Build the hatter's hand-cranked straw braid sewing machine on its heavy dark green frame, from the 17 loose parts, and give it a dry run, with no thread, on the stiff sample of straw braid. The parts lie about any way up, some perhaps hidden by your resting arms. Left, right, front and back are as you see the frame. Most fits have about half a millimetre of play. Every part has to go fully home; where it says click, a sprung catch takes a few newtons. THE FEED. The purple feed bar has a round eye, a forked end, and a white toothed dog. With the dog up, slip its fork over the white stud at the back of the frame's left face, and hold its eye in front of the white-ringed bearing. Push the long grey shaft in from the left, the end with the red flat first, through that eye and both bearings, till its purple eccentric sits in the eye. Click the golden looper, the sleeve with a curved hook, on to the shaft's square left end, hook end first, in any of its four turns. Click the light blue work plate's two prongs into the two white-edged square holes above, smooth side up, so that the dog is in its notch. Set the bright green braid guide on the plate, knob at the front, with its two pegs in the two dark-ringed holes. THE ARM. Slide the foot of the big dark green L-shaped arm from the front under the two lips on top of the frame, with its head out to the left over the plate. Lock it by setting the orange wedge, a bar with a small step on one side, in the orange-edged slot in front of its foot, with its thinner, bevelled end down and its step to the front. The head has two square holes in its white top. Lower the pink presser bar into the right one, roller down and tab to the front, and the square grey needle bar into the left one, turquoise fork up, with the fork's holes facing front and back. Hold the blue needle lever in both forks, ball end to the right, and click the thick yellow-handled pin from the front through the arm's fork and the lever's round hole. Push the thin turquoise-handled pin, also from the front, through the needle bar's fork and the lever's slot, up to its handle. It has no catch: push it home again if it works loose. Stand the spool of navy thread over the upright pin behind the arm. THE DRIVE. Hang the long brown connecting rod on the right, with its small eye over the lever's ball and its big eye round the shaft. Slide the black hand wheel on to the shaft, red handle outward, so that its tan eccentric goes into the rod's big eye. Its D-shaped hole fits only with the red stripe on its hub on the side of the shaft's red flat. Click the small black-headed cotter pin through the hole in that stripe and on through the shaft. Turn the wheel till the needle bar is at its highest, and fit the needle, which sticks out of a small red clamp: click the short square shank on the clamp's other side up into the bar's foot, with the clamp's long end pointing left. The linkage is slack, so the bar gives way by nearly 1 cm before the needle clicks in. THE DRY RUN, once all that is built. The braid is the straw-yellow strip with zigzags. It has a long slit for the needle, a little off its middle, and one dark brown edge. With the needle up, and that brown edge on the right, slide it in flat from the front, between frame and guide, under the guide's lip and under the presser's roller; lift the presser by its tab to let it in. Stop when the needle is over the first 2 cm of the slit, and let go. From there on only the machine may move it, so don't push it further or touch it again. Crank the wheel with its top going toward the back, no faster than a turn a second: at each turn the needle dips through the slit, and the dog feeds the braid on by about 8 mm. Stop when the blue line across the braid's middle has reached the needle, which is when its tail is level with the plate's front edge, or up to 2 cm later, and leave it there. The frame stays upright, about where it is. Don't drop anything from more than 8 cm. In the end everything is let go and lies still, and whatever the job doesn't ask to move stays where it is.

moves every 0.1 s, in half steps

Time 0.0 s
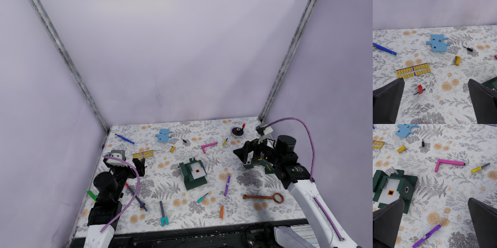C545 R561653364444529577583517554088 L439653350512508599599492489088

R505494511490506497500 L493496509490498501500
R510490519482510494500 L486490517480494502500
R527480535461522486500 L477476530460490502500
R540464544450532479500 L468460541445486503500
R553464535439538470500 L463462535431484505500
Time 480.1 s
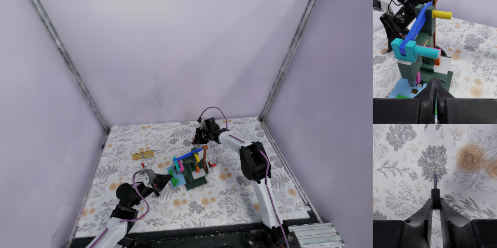C545 R511706410441568544581548534011 L481668336581493558558499419000

R604424383386594511490
R602424373389598507490
R601420367391604504490
R601416363394606498490
R598420359398608492490
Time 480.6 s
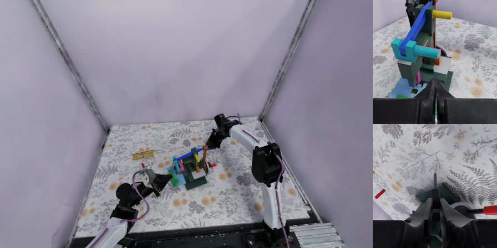C545 R527696392458588522575547454011 L481668336581493558558499419000

R594426352401608489490
R576438361411598483490
R559450367421588482490
R532476395441562484490
R512498421459540488490
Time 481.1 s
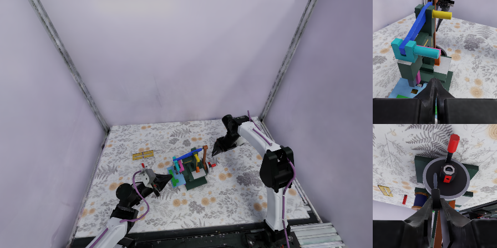C545 R536687376470595501541514410011 L481668336581493558558499419000

R505502444475520492490
R506498456484510494490
R506492460488504495490
R510492461490502495490
R510492463490502495490
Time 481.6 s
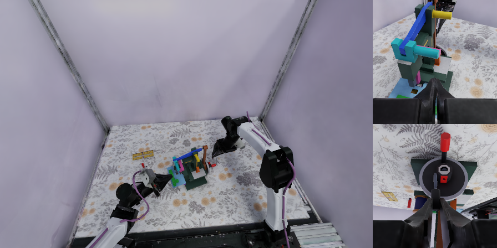C545 R536688374471596498535508407011 L481668336581493558558499419000

R510492461492500495490
R507490467492500497490
R504486476
R503488490
R500496496
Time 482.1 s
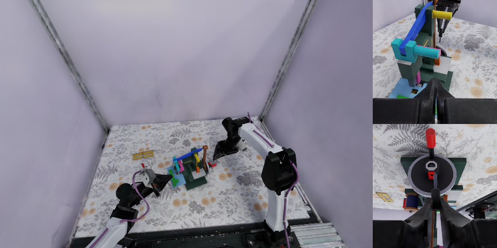C545 R537687369473596495535505406011 L481668336581493558558499419000

hold
R500504502
R500504502
R500504502
R500504502
R500504502
R500504502
R500504502
R500504502
R500502504
R500502504
R500502504
R500502504
R498502504
R498502504
R490504503
R482504504500500502490
R480504502
R476506502
R476506504500500502490
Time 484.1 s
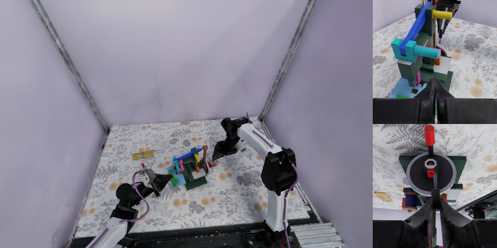C545 R535687369473596494535504406011 L481668336581493558558499419000

R474508504498500504490
R476508504
R475510506
R473508505
R477504506
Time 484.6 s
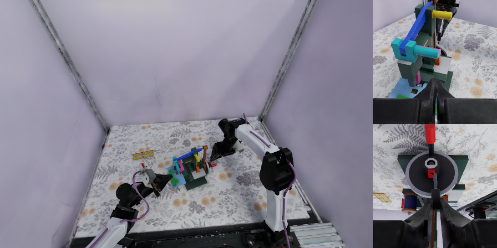C545 R533689368473596493535504406011 L481668336581493558558499419000

R481502506
R485502507
R487500507
R487500507
R489500505
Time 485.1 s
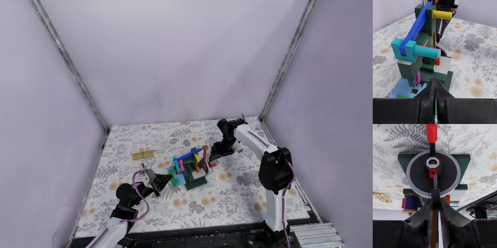C545 R532689369472596493535503406011 L481668336581493558558499419000

R492498503
R496496502
R498496502
hold
hold
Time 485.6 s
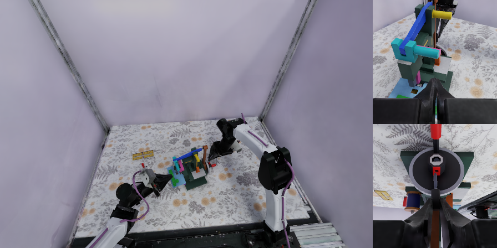C545 R531689369471596494535504406011 L481668336581493558558499419000

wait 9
R500504496
R500504496
R500504496
R500504496
R500504496
R502504496
R502504496
R502504496
hold
hold
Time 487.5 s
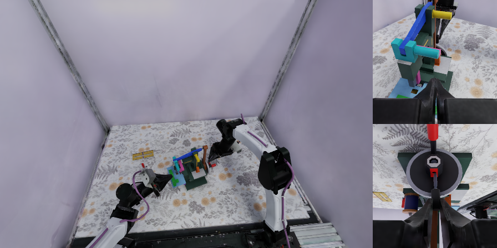C545 R530690369471596493535503406011 L481668336581493558558499419000

hold
hold
hold
hold
hold
hold
hold
R500496500
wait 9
R500498502
R500500502
R500502500
R500504500
hold
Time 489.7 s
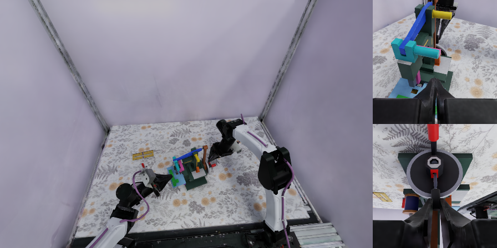C545 R530690369471596493535503406011 L481668336581493558558499419000

hold
hold
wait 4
R500504502
R500510504
R500508504
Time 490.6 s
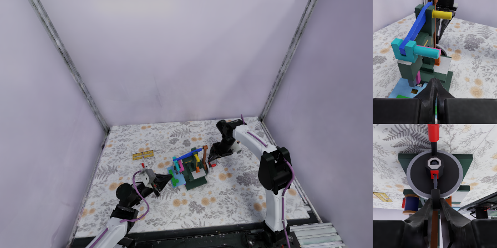C545 R530690369471596493535504406011 L481668336581493558558499419000

R500508502
R500506502
R502506502
R500506500
R502506500
R502506500
R502504502
R500504502
R500504500
R500504502
R500504502
R500504502
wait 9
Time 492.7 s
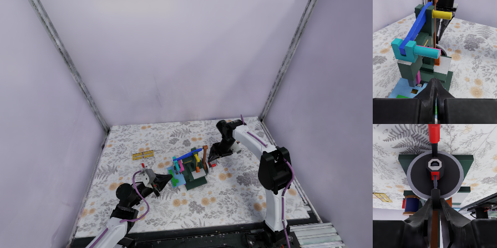C545 R530691369471596493535504406011 L481668336581493558558499419000

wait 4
R502504500498500502490
R502508500498500504490
R502514498495498506490
R501518494493498507490
R501522492491496507490
R501524490491496509490
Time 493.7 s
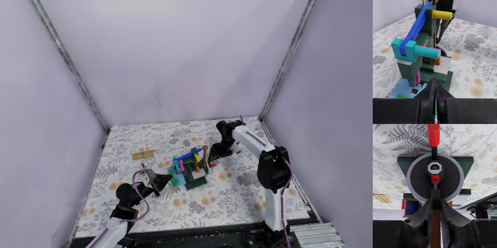C545 R530693369470595491535502406011 L481668336581493558558499419000

R499520490493498507490
R499516488493498507490
R499510488495498506490
R499508488495498506490
R499508488495498506490
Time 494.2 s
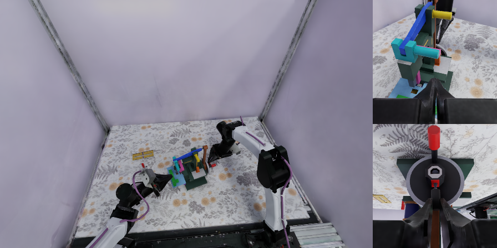C545 R530694369469595491535502407011 L481668336581493558558499419000

R499508488495498506490
R499504490496498504490
R499500490
R499498490
R499498492
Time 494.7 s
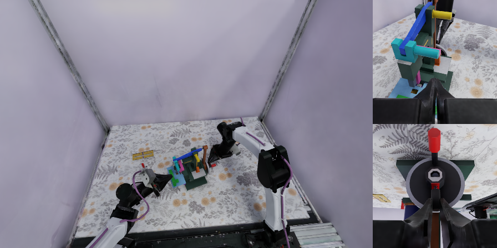C545 R530695369468594490536503407011 L481668336581493558558499419000

R499498492
R499498492
R501498492
R501498492
R501498494
R501498494
R503498494
R503498494
R503498494
R501498494
R501498494
R503498494
R503498494
R503498494
R501498494
R502502500498500500505
R504506504
R504508504500502500500
R502512502
R502518500498500498500
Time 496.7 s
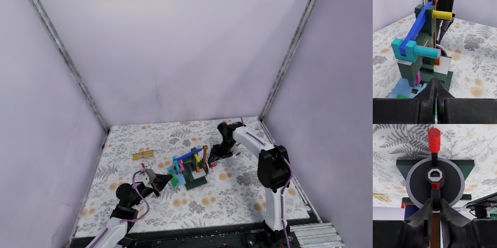C545 R531695369466594490535502406011 L481668336581493558558499419000

R502522500
R506528499497500494500
R506532499497500494500
R506536497495500491500
R508540497495500491500
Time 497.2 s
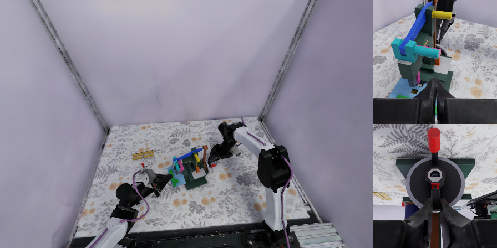C545 R530695369465593489535502406011 L481668336581493558558499419000

R509544495495498489500
R511550493493498487500
R513554493493498485500
R515552493493498485500
R517554492491498485500
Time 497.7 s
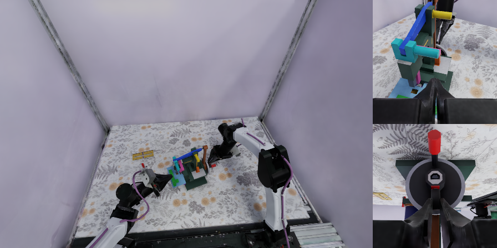C545 R530696369464593489535502406011 L481668336581493558558499419000

R519558492492498483500
R521564490490498481500
R523568490490498479500
R523568488490498479500
R521566488490498479500
R521566488490498479500
R500500500500500500500
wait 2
R502504500
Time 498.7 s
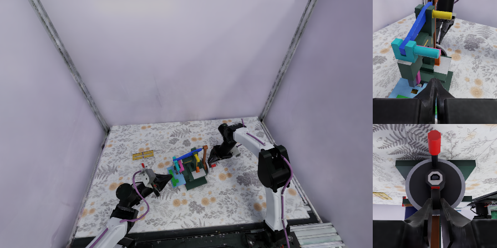C545 R530697369463592489534502406011 L481668336581493558558499419000

R502504500500500498536
R502504500500500498536
R502504504502500498528
R498502520510500499500
R500492524512500499500
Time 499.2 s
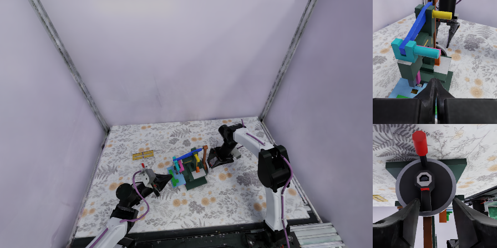C545 R531697366464592484535497406046 L481668336581493558558499419000

R502484522510500499500
R506472523510500499500
R510458523510500499500
R518446526510500497500
R526442525509500495500
R545476532511502487500
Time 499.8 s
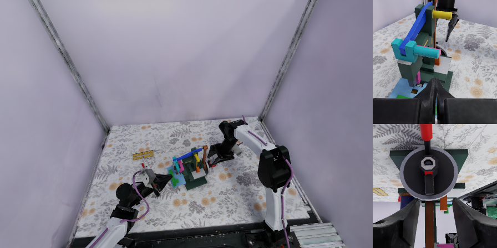C545 R531690368464592486536500407046 L481668336581493558558499419000

R562514540512502481500
R568544545510502477500
R557544540510502479500
R537554532508500483490
R520558526507500487490
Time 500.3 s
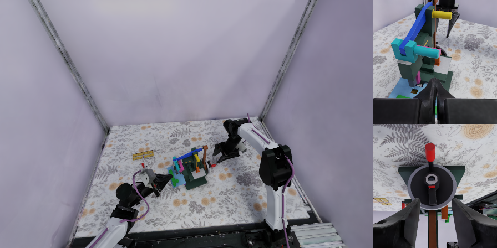C545 R539693371471595489536500407041 L481668336581493558558499419000

R512560521507500491493
R508558523507502491500
R504550524509500493500
R504538526509502493500
R504536524509502495500
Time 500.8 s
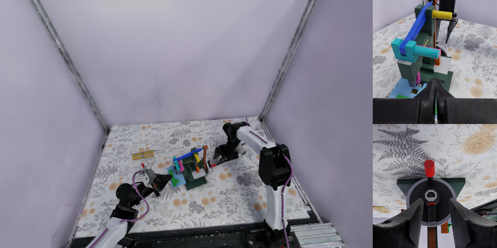C545 R540699371473596489536499407037 L481668336581493558558499419000

R504536522507502495500
R502538518505502494500
R500538520507502495500
R500534518507502495500
R500530518505502494500
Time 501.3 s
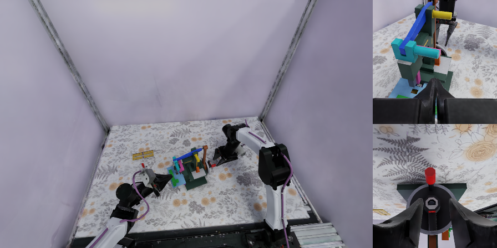C545 R540703371473596489536500407037 L481668336581493558558499419000

R500524518505502494500
R500520518505502494500
R500520518507502495500
R502518520507502495500
R502516516504502496500
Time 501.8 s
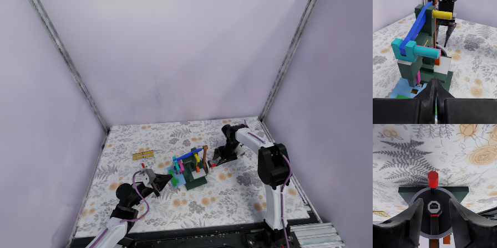C545 R540704372474596491536501407037 L481668336581493558558499419000

R503512512
R501506506
R502498504
R500494504
R500494502
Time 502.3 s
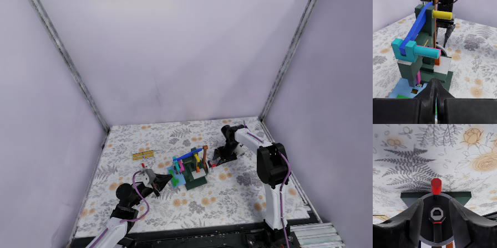C545 R540706373475597491536500407037 L481668336581493558558499419000

R500494500
R500494500
R500494500
R500494500
R500496500
R500494500
R500494500
R500496500
R498496500
R498496500
R498496500
R500496500
R500496500
R500496500
R494508497
R492518497
R492520497
R490526495
R491532493
R491536491
R491538491
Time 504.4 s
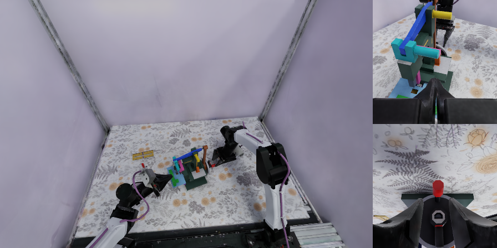C545 R539708374475597492535502406037 L481668336581493558558499419000

R493536493
R493536491
R495536493
R495536491
R497534492
